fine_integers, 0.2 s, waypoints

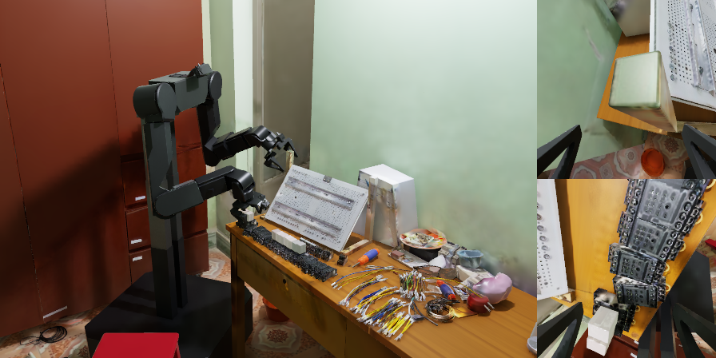R 321 -88 69, 11 27 -96, -34 -90 -29, 88. L 373 216 205, 78 -3 -62, -35 -85 -39, 99. Camera 970 -1741 874, -31 89 -34, 94 33 0
32113,-8765,6885,-28044,5114,-839,8767,37340,21595,20474,-25492,7426,-12424,9868

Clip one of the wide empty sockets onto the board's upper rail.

32233,-9014,6309,-28413,5193,-538,8759,37340,21595,20474,-25492,7426,-12424,9868
